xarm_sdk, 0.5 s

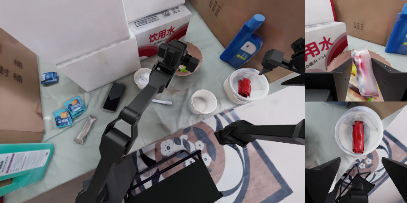R 154 -506 205, 5 -6 -100, -79 -62 -1, 85. L 441 -269 156, 58 -76 -29, -80 -60 -1, 34. Camera 117 20 594, 30 -12 -95, -37 -93 0
right.set_servo_cartesian([153.7, -506.4, 205.0, -179.7, -4.5, -52.0])
right.set_gripper_position(843)
left.set_servo_cartesian([440.5, -268.9, 155.9, -178.9, -73.1, -54.2])
left.set_gripper_position(339)

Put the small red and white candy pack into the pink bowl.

right.set_servo_cartesian([153.7, -506.5, 205.2, -179.8, -4.6, -52.0])
right.set_gripper_position(850)
left.set_servo_cartesian([444.9, -275.0, 122.9, -179.6, -72.9, -53.6])
left.set_gripper_position(306)
